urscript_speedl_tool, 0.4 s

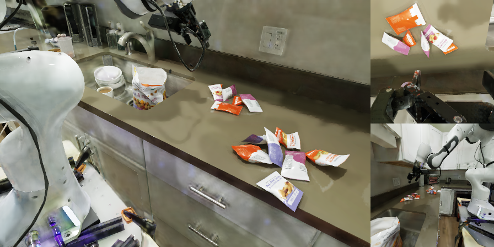R 49 260 851, 40 87 28, -66 6 75, 89. Camera 493, 0 58 82, 100 -1 0

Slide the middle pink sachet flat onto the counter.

speedl(in_tool([-0.001, -0.001, 0.000, 0.00, 0.00, 0.00]), a=5)
rq_move(1)
